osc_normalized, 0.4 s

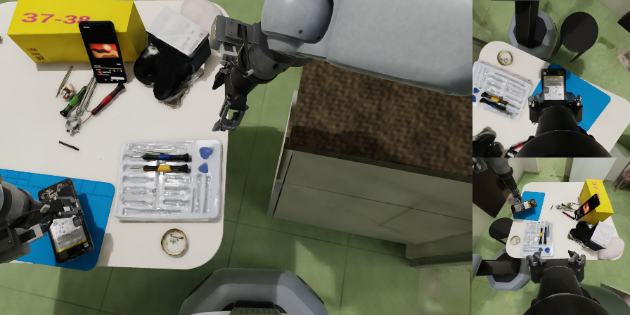R 467 83 179, -2 47 -88, 100 3 0, 90. L 258 404 65, 3 1 -100, -43 90 0, 79. Camera 149 3 850, 31 5 -95, 3 -100 -4

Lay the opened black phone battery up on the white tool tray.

[0.000, 0.000, 0.000, 0.000, 0.000, 0.000, -1.00, 0.055, -0.212, 0.029, 0.003, 0.001, 0.273, 0.15]
